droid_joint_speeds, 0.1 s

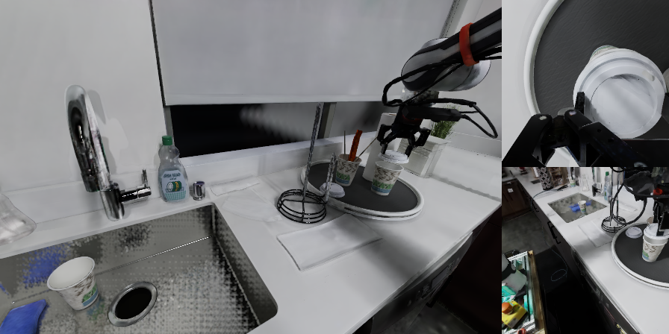R joints -17 23 -2 -95 1 121 15, 643 -220 180, 3 -2 -100, 57 82 0, 74. Camera 230 516 406, 84 -36 -42, -37 -93 5

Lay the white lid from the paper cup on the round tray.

[0.00, -0.01, 0.00, -0.01, 0.00, 0.00, 0.00, 0.27]
